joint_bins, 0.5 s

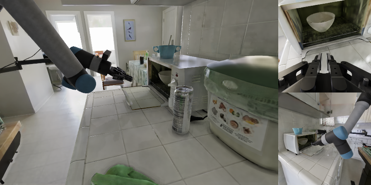R joints -165 -50 114 -211 -121 26, 655 175 115, 82 -33 -47, -42 -90 -11, 11. Camera 411 -460 305, 40 84 -37, 90 -44 -4

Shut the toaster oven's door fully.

130 125 140 127 138 121 13
